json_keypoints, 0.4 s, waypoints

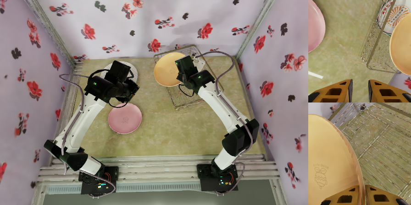R 422 -160 266, 69 -12 -71, -43 -86 -28, 5. L 311 97 302, 43 -34 -84, 57 -62 54, 18. Camera -109 6 982, 47 0 -88, -2 -100 -2
{"right": {"points": [338.3, -145.5, 350.8, 427.0, -149.3, 269.1, 416.3, -170.4, 262.3]}, "left": {"points": [259.1, 137.8, 402.4, 321.3, 85.2, 312.2, 299.7, 108.7, 291.7]}}

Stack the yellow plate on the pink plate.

{"right": {"points": [303.0, -122.9, 357.7, 387.5, -113.4, 272.5, 377.7, -128.4, 263.5]}, "left": {"points": [258.2, 137.6, 409.6, 322.7, 83.7, 321.8, 301.4, 107.2, 300.1]}}
